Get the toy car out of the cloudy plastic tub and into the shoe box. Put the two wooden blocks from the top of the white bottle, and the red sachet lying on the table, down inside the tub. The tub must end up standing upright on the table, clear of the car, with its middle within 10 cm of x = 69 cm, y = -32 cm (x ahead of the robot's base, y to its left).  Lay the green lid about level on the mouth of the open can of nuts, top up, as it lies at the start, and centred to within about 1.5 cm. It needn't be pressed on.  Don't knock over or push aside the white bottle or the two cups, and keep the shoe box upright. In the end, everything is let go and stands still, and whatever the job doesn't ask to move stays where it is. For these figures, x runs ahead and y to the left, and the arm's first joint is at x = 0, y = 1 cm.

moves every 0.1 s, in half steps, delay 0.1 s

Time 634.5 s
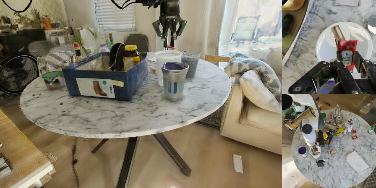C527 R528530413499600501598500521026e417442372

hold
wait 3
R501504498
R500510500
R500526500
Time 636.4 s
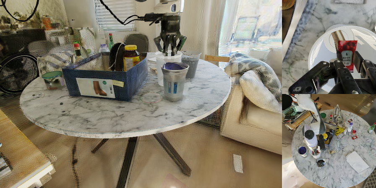C527 R529544413499600500598501520026e419448374

R494516500
R491510502
R491506502
R491504502
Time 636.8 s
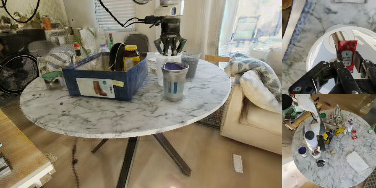C527 R529546413499600500598501520026e420449374

R492504500
R492504500
R492502500
R492498500
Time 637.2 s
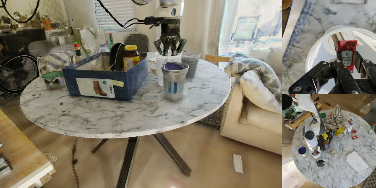C527 R529547413500600500598500520026e420449374

R492494498
R492492498
R494492498
R496494499
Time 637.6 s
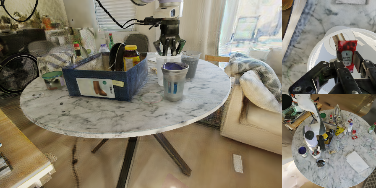C527 R528547413499600501598500520026e419449374

hold
hold
hold
hold
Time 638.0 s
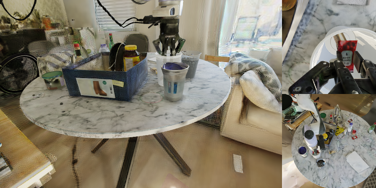C527 R528546413499600501598501521026e419447374

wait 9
R502502499501500498514
R502502499501500498509
R502502499501500498509
hold
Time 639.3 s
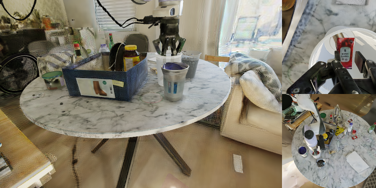C527 R528546413500600502598500521034e419447374

hold
hold
hold
hold
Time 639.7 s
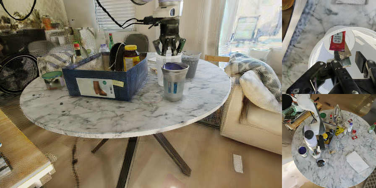C527 R528547413500600502598500521035e419447374

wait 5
R498484501
R498470501
R498430501
R496394499
R493368496
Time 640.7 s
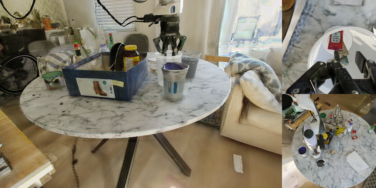C527 R529543414501600503598498521035e418446373

R491354494
R491378494
R493410494495502505500
R495454495495502505500
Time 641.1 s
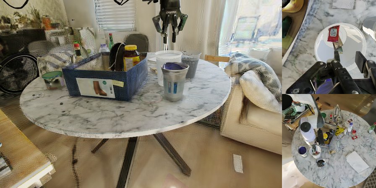C527 R529523414501600504598498522035e416439371

R498484493493504504500
R500498492493504502500
R502500492493504502500
R502500492493504502500
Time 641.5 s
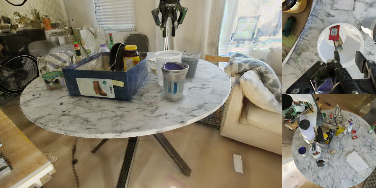C527 R528519414501600504597498522035e415438370

R502500492493504502500
R503500495495504503500
R506500500
R506500502
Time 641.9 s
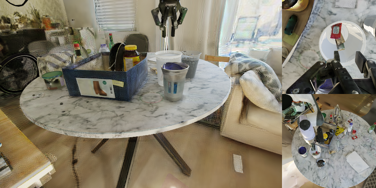C527 R527519413499600503598500522035e415438370

R506502502
R504502501
hold
hold
